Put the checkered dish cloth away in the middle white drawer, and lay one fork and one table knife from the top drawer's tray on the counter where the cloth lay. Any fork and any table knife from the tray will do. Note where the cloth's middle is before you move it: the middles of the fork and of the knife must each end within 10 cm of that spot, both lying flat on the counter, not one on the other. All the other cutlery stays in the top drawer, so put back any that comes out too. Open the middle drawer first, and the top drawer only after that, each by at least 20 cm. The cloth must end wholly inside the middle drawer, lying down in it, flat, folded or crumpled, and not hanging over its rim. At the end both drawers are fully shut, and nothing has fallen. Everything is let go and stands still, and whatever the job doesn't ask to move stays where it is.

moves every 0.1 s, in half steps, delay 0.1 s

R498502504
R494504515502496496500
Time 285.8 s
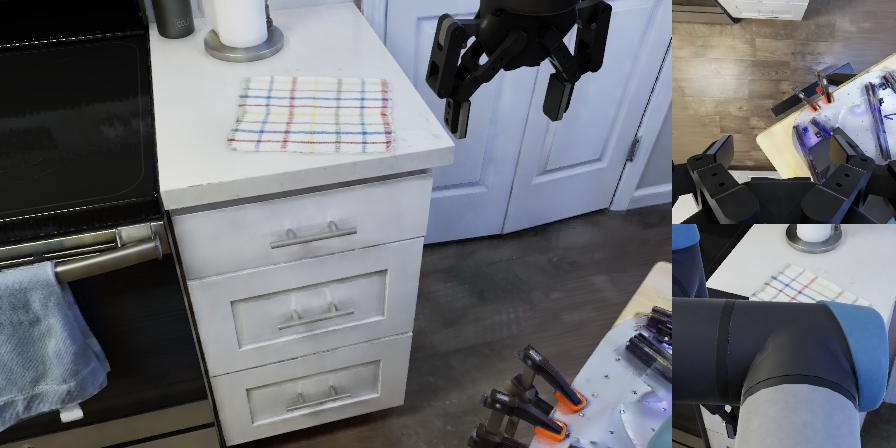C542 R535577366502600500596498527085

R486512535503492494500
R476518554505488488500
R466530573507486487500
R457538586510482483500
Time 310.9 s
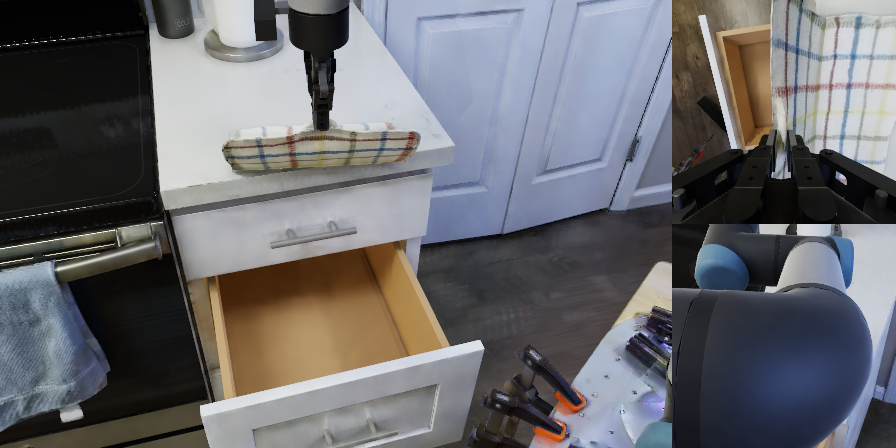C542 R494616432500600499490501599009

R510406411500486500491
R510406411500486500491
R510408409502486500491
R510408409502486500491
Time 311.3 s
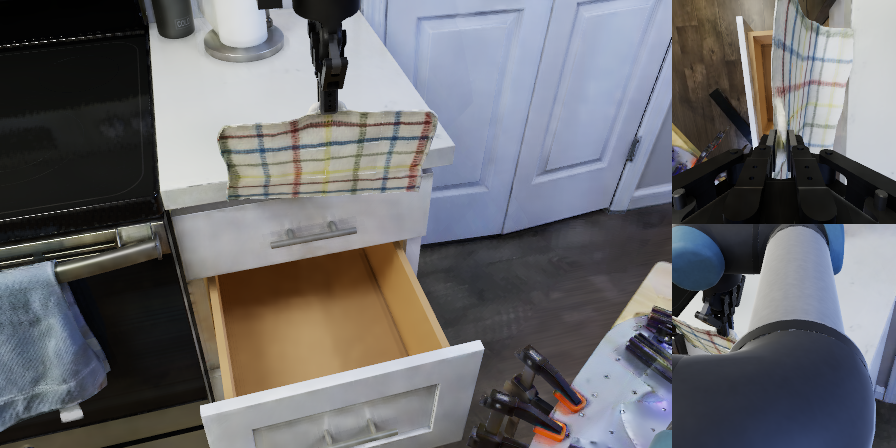C542 R496599416500600499482501598009

R506440440502490500491
R501472474
R496498498
R496498498
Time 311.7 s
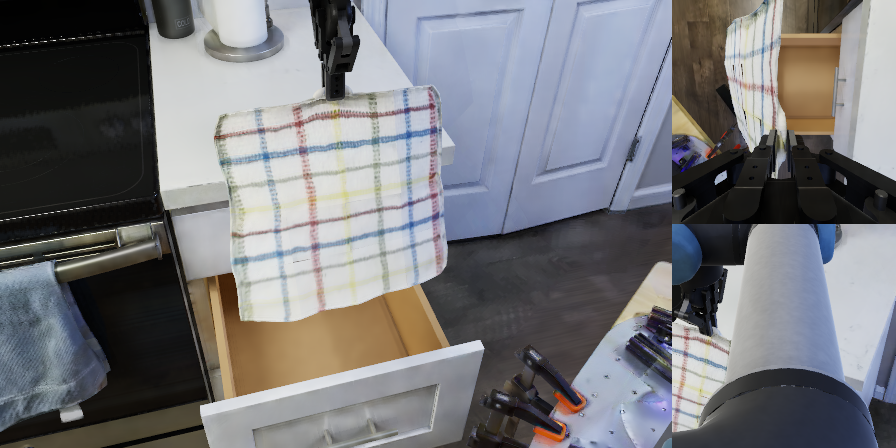C542 R498590407500600500477500597009

R496498498
hold
hold
hold
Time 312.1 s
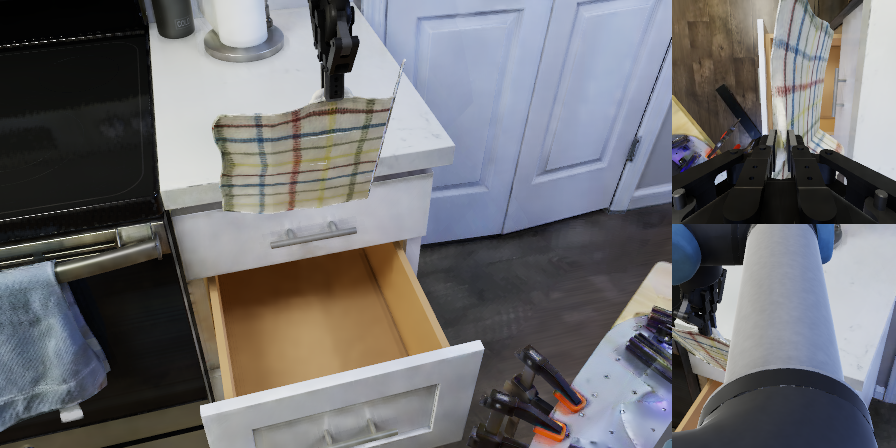C542 R497590407501600500476500597009

hold
hold
hold
hold
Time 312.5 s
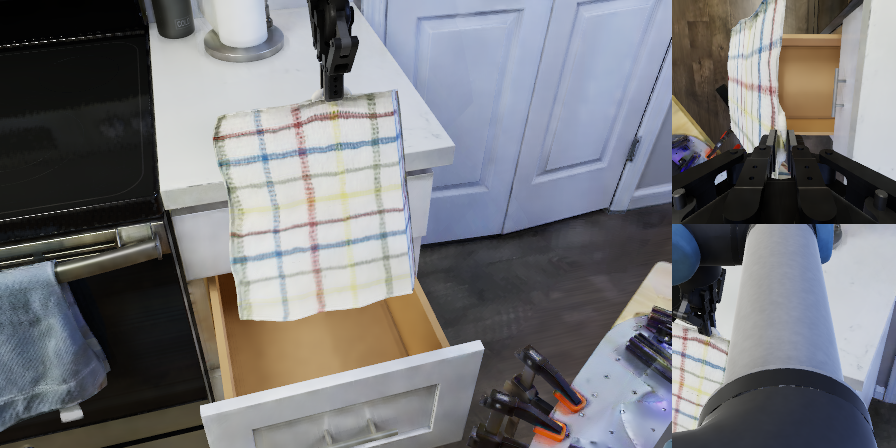C542 R497590407500600500476500597009

hold
hold
hold
hold
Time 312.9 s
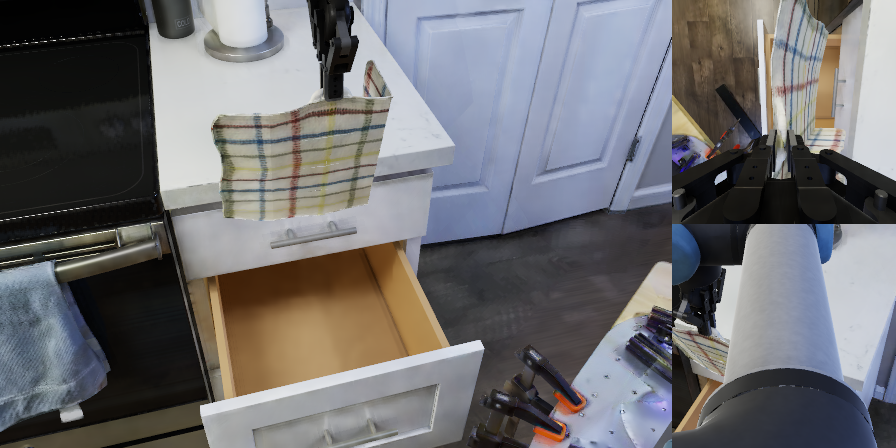C542 R497590407500600500476500597009

hold
hold
hold
hold
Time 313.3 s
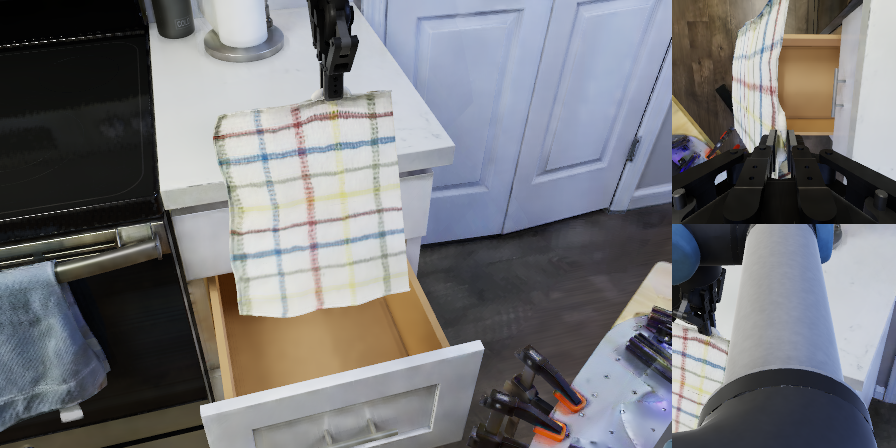C542 R497590407500600500476500597009

hold
hold
hold
hold
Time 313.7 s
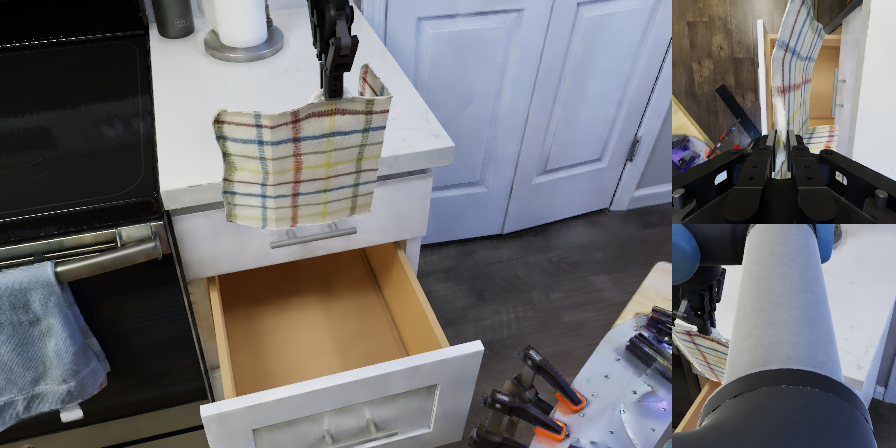C542 R497590407500600500476500597009

hold
hold
hold
hold
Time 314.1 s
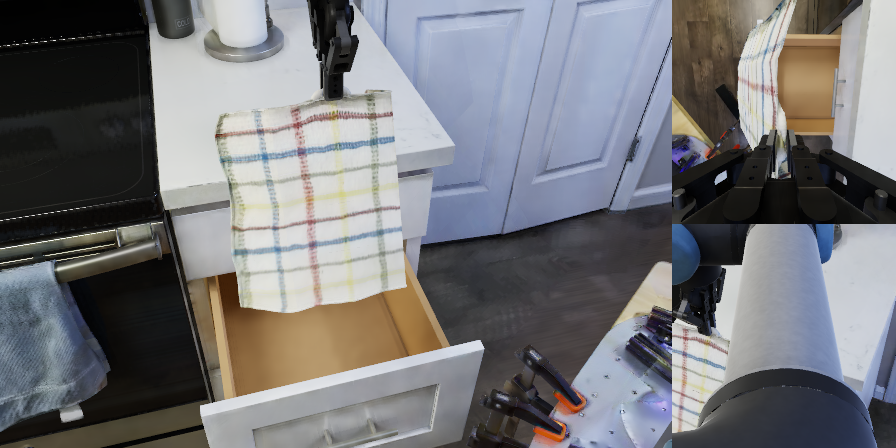C542 R497590407500600500476500597009

hold
hold
hold
hold
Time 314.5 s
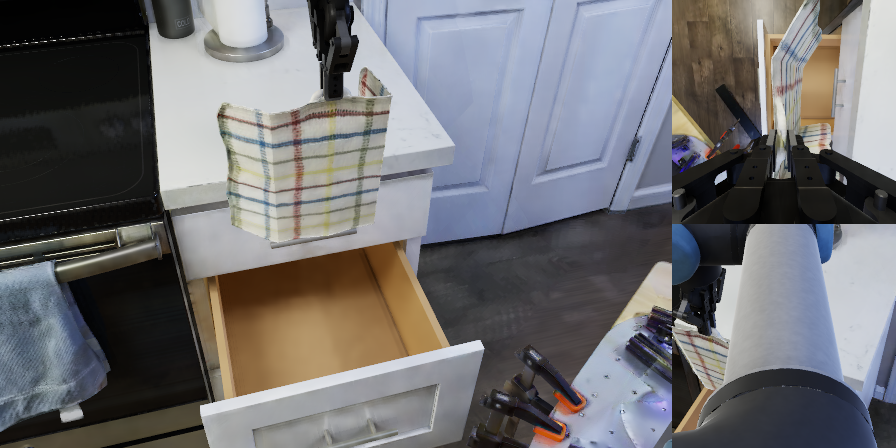C542 R497590407500600500476500597009

hold
hold
hold
hold
